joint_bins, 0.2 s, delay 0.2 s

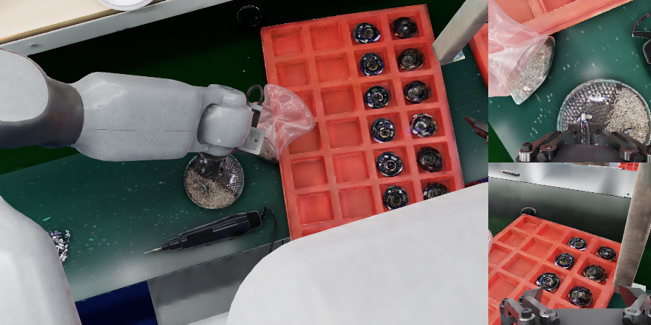R joints 82 -74 -85 115 3 -30 -79, 287 -465 194, 74 28 -61, 35 -94 0, 89. L joints -35 -86 108 -95 -47 36 28, 352 -1 37, 0 0 -100, -85 52 0, 10. Camera 104 25 1084, 22 -7 -97, -29 -96 0

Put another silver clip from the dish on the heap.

128 128 128 128 128 128 128 255 128 128 128 128 128 128 128 0
